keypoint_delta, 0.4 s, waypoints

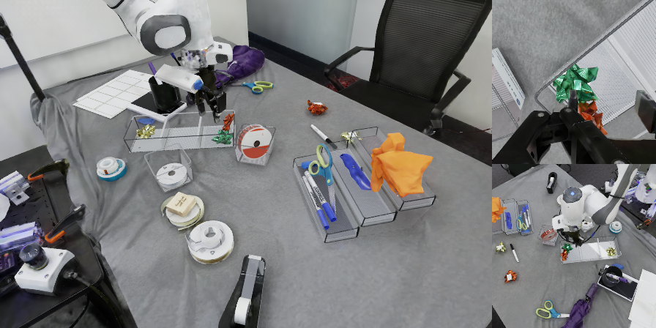R -138 507 780, 2 100 2, -76 0 65, 59. Camera 602, -4 67 74, 100 6 0

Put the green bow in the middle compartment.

R523502500498501494490500499
